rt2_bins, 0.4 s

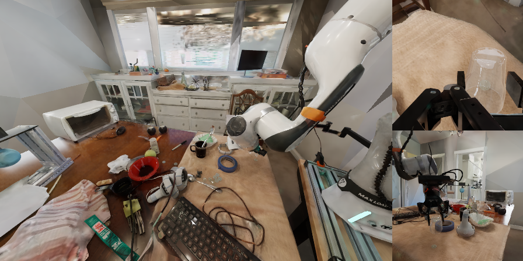R 365 -60 97, -24 -68 -69, -92 39 -6, 46. Camera 386 523 518, 45 -73 -52, -85 -53 0

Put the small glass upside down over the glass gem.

0 118 117 111 83 154 154 237
